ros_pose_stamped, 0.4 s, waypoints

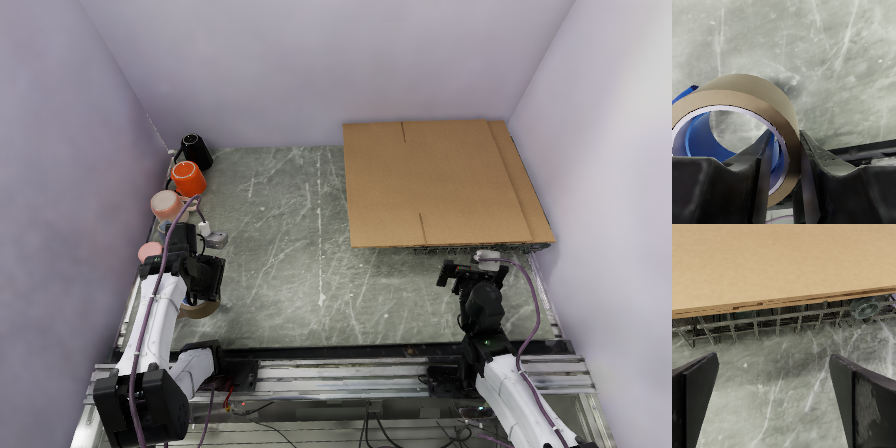R 263 -308 113, 98 -14 -14, -13 -99 5, 92. L 172 321 98, 35 -7 -94, -15 -99 2, 22. Camera -178 9 956, 55 2 -83, 3 -100 0
right_pose: {position: {x: 0.2631, y: -0.3077, z: 0.1129}, orientation: {x: 0.755, y: -0.032, z: 0.652, w: 0.062}}
right_gripper: {position: 0.0917}
left_pose: {position: {x: 0.1724, y: 0.3214, z: 0.0979}, orientation: {x: 0.981, y: -0.074, z: 0.178, w: 0.025}}
left_gripper: {position: 0.0217}

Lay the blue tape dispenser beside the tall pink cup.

right_pose: {position: {x: 0.2631, y: -0.3078, z: 0.1130}, orientation: {x: 0.755, y: -0.032, z: 0.652, w: 0.062}}
right_gripper: {position: 0.0918}
left_pose: {position: {x: 0.1670, y: 0.4012, z: 0.0936}, orientation: {x: 0.966, y: -0.106, z: 0.235, w: 0.018}}
left_gripper: {position: 0.0000}
